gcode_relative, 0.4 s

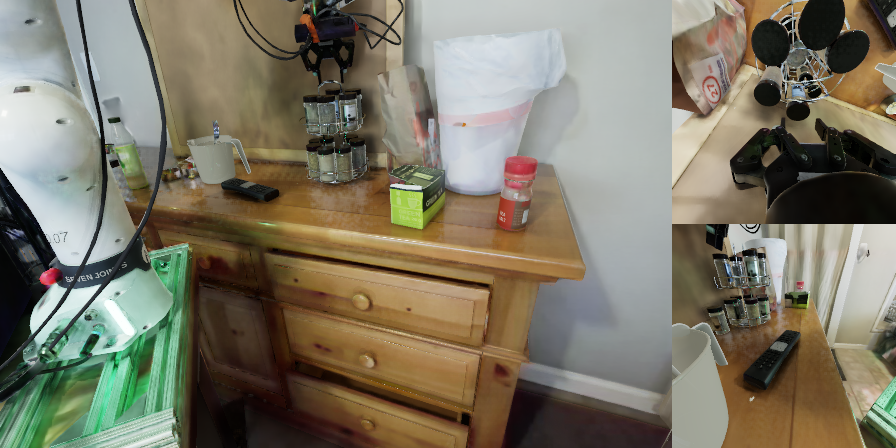R 533 387 259, 16 37 -92, -93 37 -1, 56. Camera 227 -579 348, 25 85 -46, 94 -32 -8

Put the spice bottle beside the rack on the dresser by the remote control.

G91 G1 X-45.0 Y46.0 Z-2.4 A2.0 B-0.9 C-17.8 S54.5
